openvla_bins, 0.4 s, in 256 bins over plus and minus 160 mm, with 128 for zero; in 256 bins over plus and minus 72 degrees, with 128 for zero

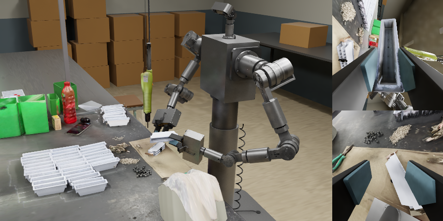R -37 132 1914, -36 87 -33, -64 2 77, 52. L 30 134 1765, -87 -31 39, 1 -79 -62, 28. Camera 871, 0 -94 -34

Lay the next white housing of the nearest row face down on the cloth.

124 118 96 97 156 123 160 128 128 128 128 128 128 72
